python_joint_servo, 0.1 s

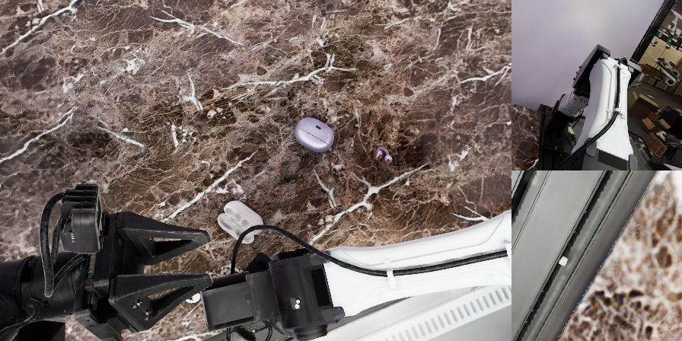R joints 84 138 114 -57 -7 -40, 67 98 23, -9 17 -98, 87 50 1, 43. L joints -28 62 31 55 73 -53, 145 137 338, -20 -97 12, -84 24 49, 40. Camera 124 88 753, 17 -7 -98, -38 -93 0
right.servo_j([1.471, 2.410, 1.986, -0.998, -0.115, -0.696])
right.gripper.move(0.043)
left.servo_j([-0.489, 1.082, 0.540, 0.962, 1.266, -0.921])
left.gripper.move(0.040)

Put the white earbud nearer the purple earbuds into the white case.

right.servo_j([1.472, 2.425, 1.986, -1.004, -0.114, -0.712])
left.gripper.move(0.041)
